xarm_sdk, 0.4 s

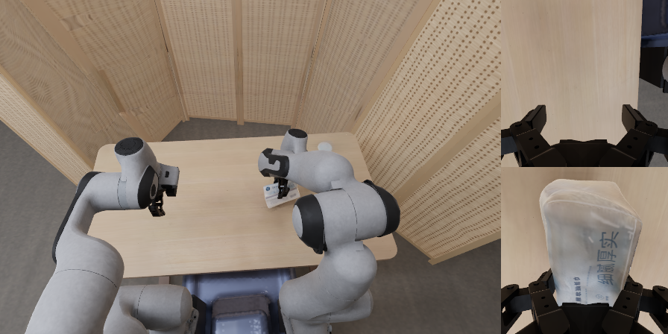R 461 -179 112, -18 15 -97, -98 -15 16, 63. L 331 250 306, 0 1 -100, -100 3 0, 85. Camera -83 -39 1175, 53 -2 -85, -4 -100 0
right.set_servo_cartesian([460.8, -179.0, 111.8, 170.9, 9.9, -82.7])
right.set_gripper_position(632)
left.set_servo_cartesian([330.8, 249.8, 306.4, 179.9, 0.3, -91.6])
left.set_gripper_position(849)

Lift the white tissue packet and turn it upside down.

right.set_servo_cartesian([463.0, -200.5, 131.6, 165.8, -8.6, -92.4])
right.set_gripper_position(225)
